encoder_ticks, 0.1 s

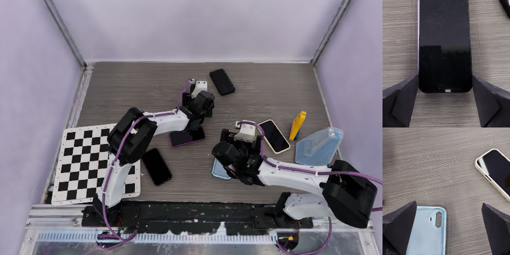R joints 57 71 31 -7 64 43, 258 -165 113, 92 -23 -33, -23 -97 2, 89. L joints -43 126 83 2 -34 -24, 454 -5 44, 84 -2 -54, -4 -100 -2, 71. Camera -175 -8 956, 50 3 -87, 1 -100 -2
2699,2857,2395,1974,2774,2533,89,1558,3479,2993,2072,1657,1774,71

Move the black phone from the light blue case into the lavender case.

2560,2778,2331,2102,2528,2321,90,1559,3486,2999,2073,1644,1770,55
